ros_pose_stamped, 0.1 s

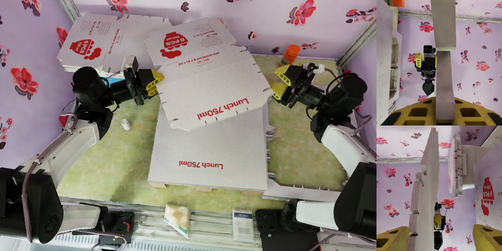R 386 -243 271, 58 81 0, 0 0 -100, 55. L 365 88 307, 32 -95 3, 6 5 100, 8. Camera -6 10 803, 41 1 -91, -1 -100 -2
right_pose: {position: {x: 0.3858, y: -0.2428, z: 0.2714}, orientation: {x: -0.674, y: 0.216, z: -0.214, w: 0.673}}
right_gripper: {position: 0.0553}
left_pose: {position: {x: 0.3647, y: 0.0881, z: 0.3073}, orientation: {x: 0.683, y: 0.141, z: 0.091, w: 0.711}}
left_gripper: {position: 0.0083}

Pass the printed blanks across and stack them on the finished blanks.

right_pose: {position: {x: 0.3753, y: -0.2724, z: 0.2340}, orientation: {x: -0.664, y: 0.268, z: -0.237, w: 0.657}}
right_gripper: {position: 0.0548}
left_pose: {position: {x: 0.3669, y: 0.1156, z: 0.3287}, orientation: {x: 0.663, y: 0.166, z: 0.159, w: 0.712}}
left_gripper: {position: 0.0000}
